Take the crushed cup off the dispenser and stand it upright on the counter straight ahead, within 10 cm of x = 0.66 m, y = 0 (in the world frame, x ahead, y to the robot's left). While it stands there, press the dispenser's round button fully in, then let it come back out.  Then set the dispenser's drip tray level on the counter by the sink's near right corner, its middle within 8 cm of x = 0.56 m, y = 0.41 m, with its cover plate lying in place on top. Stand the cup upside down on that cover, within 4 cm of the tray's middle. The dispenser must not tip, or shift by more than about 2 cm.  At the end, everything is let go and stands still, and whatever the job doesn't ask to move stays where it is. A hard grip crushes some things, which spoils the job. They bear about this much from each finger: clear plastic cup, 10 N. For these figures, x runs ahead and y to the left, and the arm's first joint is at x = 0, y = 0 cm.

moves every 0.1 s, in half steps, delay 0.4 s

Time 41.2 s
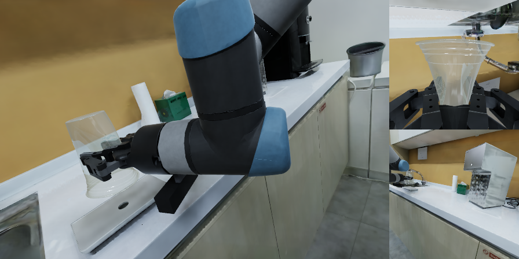C519 R448522327408499539462497408038

R499506496
R500504498
hold
hold
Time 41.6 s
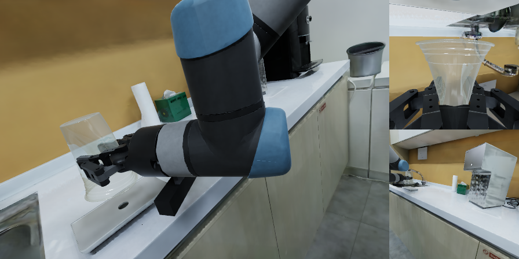C519 R447523326407499537463500407038

hold
hold
R501512504
R503526503
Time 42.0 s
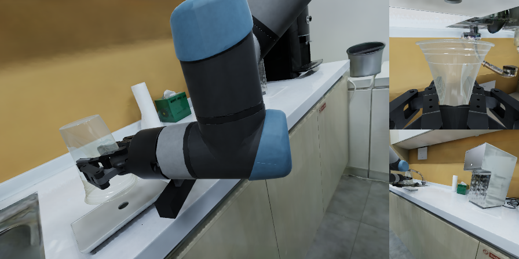C519 R447523325407500537463500407038

R503536505
R503544505
R503544505
R503540505
R503536505
R503534505
R503526505
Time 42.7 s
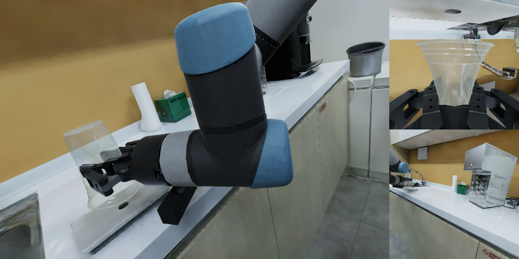C519 R447527325407500537463500407038

R501518504
R501510504
R501506504
R503504503
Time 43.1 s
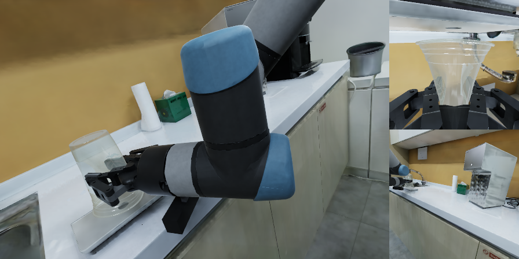C519 R447531326407500537463500407038

R503502503
R503502503
R501502504
hold
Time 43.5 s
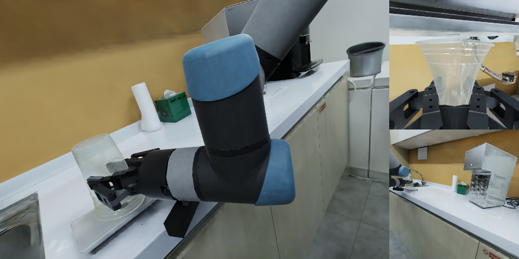C519 R448533326407500537463500407038

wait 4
R500498500500500500540
R500498500500500500540
R500498500500500500540
R502498500500500500540
R519496492500500500540
R536496485500500500525
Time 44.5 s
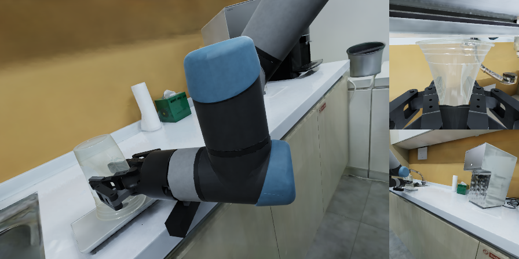C519 R448533326407500537463500407038

R564492475500500500510
R586490465500500500507
R603488457
R612486453
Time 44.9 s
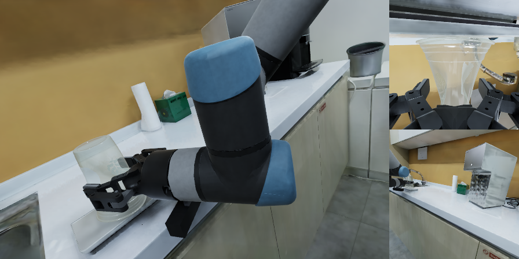C519 R448533326407500537463500407076

R605488457
R595488459
R569490469
R544492479
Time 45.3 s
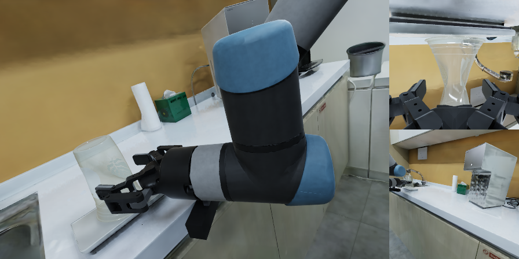C519 R457533322407500537463500407085

R526494488
R512496491
R505496495
R501498496
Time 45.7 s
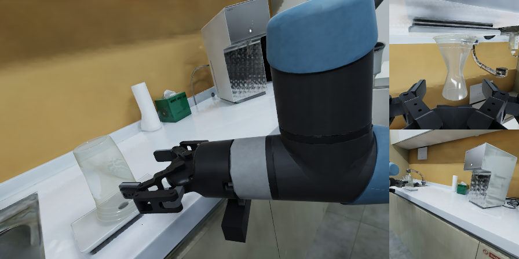C519 R469532318407501538462500407085

hold
hold
hold
hold
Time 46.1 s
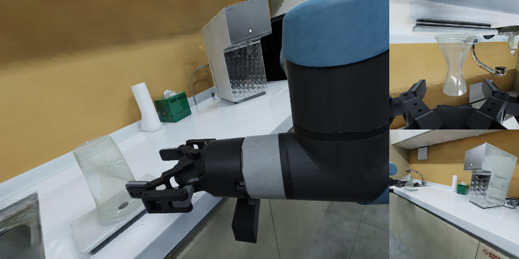C519 R471531317407500538462500407085

hold
hold
hold
hold
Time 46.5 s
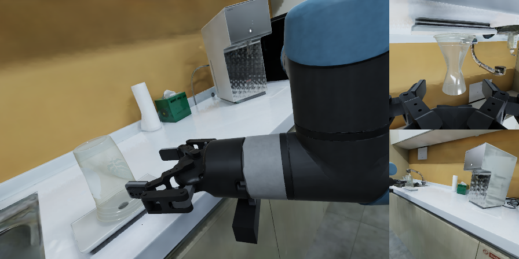C519 R471531317407500537463500407085

hold
hold
hold
hold
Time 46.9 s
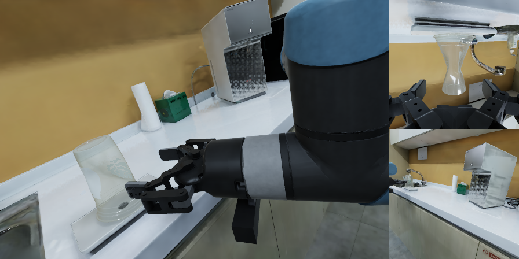C519 R471531317407500537463500407085

hold
hold
hold
hold
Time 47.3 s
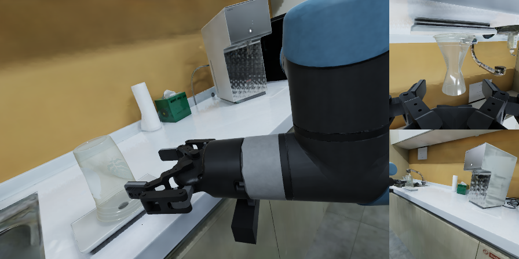C519 R471531317407500537463500407085

done
